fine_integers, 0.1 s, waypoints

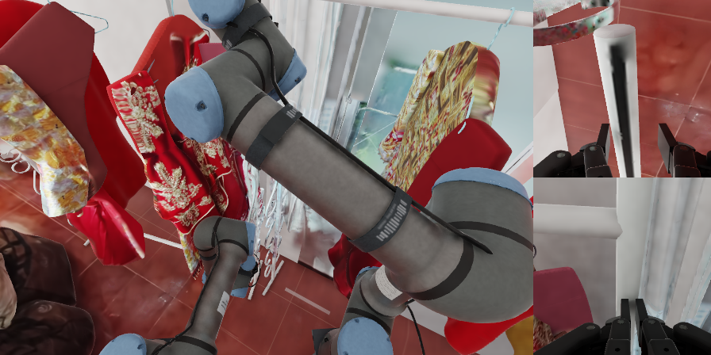R 583 -47 1760, 89 -17 -42, -19 -98 0, 7. L 519 107 565, 35 30 -89, -89 41 -21, 44. Camera -79 -40 1960, 68 -4 -74, -5 -100 1
58321,-4735,176016,25550,-2384,16260,702,51885,10699,56547,-14876,22128,790,4377

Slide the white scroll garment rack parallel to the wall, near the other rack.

57853,-4610,176015,25542,-2385,16273,676,50837,11087,56161,-14986,22157,980,4335
